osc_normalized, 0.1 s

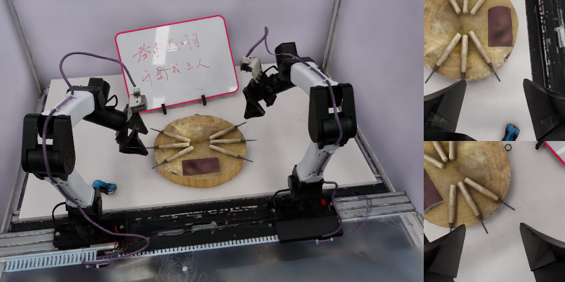R 299 -200 177, 38 67 -64, 87 -50 -1, 84. L 202 135 162, -2 -86 -52, -100 2 1, 84. Camera -739 62 1041, 72 -10 -69, -13 -99 0

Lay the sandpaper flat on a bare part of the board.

[0.000, 0.000, 0.000, 0.000, 0.000, 0.000, -1.00, 0.013, 0.017, -0.004, 0.003, -0.002, 0.012, -1.00]
